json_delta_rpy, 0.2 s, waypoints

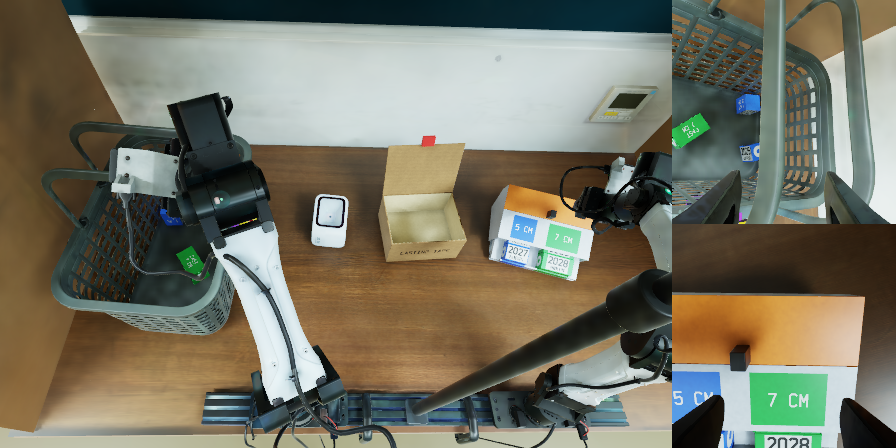R 396 -400 215, 55 -15 -82, -26 -97 0, 60. L 263 433 462, 52 61 -60, 78 -5 63, 43. Camera -119 211 940, 54 -3 -84, 0 -100 4

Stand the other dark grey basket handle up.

{"right": {"position": {"x": 0.1, "y": 0.1, "z": 0.3}}, "left": {"position": {"x": 0.0, "y": -0.2, "z": 0.0}, "rotation": {"roll": 0.0, "pitch": 0.0, "yaw": 0.1}, "grip": 0.44}}
